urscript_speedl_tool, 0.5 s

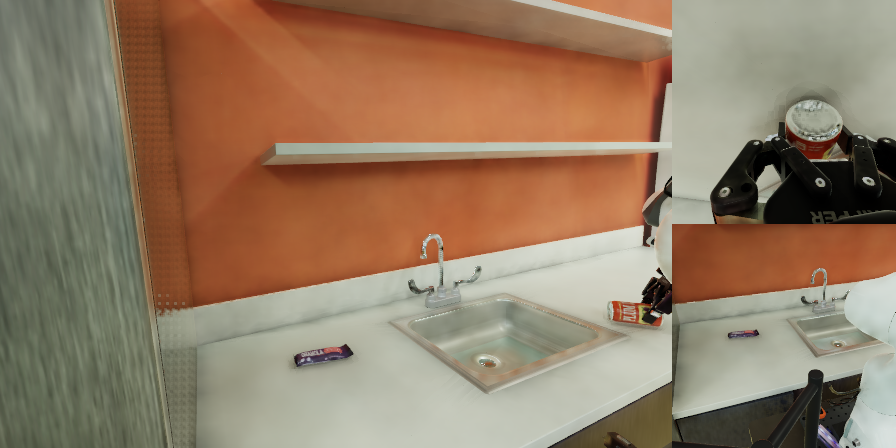R 801 405 828, -38 90 20, -49 -1 -87, 57. Camera 541, -1 14 99, 100 5 0

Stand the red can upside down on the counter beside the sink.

speedl(in_tool([-0.029, -0.004, -0.057, 0.01, 0.16, -0.04]), a=5)
rq_move(203)
